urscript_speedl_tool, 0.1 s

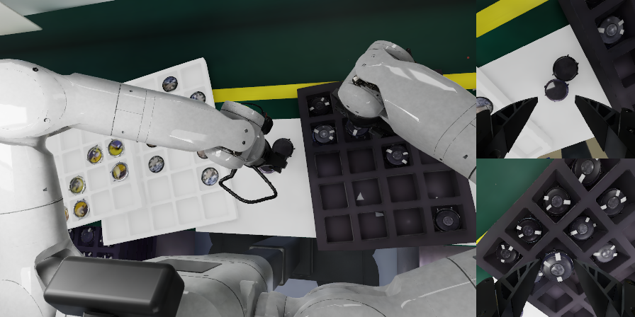R 68 788 204, -1 100 0, 77 0 -64, 53. L -156 793 134, 0 100 0, 91 0 -42, 75. Camera 865, -26 95 17, 96 27 0

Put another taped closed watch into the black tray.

speedl(in_tool([0.009, -0.006, 0.053, 0.00, 0.00, 0.00]), a=5) # right
rq_move(152) # right
speedl(in_tool([0.004, 0.001, 0.000, 0.00, 0.00, 0.00]), a=5) # left
rq_move(40) # left
